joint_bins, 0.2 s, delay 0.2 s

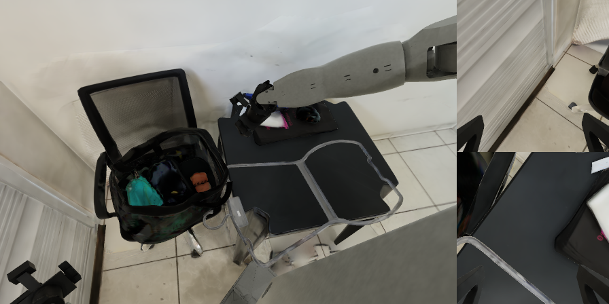R joints -50 -81 83 105 -110 -35 -35, 473 -477 173, 28 -8 -96, -6 -100 7, 81. L joints -6 9 -1 -98 0 41 1, 589 282 112, 77 6 -64, -4 -99 -14, 89. Torso joints -240. Base. Head -49 57. Camera 186 -6 838, 34 -42 -84, -76 -65 1

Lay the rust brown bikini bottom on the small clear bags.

127 134 126 130 116 135 117 228 128 128 128 128 128 128 128 252 128 128 128 128 128 128
